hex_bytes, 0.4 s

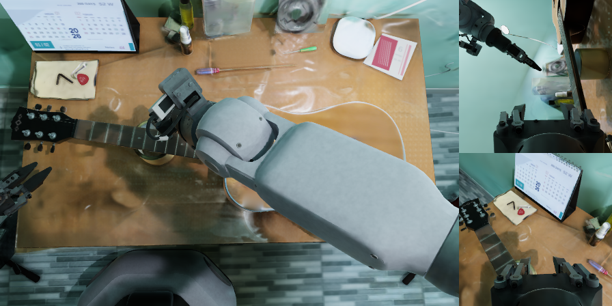R -106 681 217, -44 80 41, 69 0 73, 38. L -325 683 91, 74 1 67, -1 100 -1, 59. Camera 869, 4 98 18, 100 -4 0

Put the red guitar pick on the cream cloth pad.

80080080080080080092881480A7EE7F78077FC551
